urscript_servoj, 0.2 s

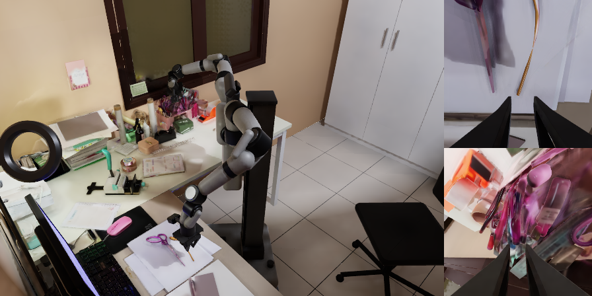R joints -72 88 -73 -82 -26 -9 -81, 325 -624 197, -27 -46 -84, 96 -8 -26, 18. L joints -89 99 -112 -106 23 28 -44, 221 462 67, -1 0 -100, -75 -66 1, 25. Torso joints 530. Base. Camera 124 1309 1111, -3 -82 -56, -100 4 0
servoj([-1.2518, 1.5429, -1.2722, -1.4277, -0.4487, -0.1646, -1.4089]) # right
rq_move(205) # right
servoj([-1.5611, 1.7356, -1.9629, -1.8531, 0.3966, 0.4803, -0.7600]) # left
rq_move(185) # left
set_torso([0.530])
set_base([0.000, 0.000, 0.0000])

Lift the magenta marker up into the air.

rq_move(206) # right
servoj([-1.5754, 1.7454, -1.9596, -1.8622, 0.3872, 0.4884, -0.7781]) # left
rq_move(181) # left
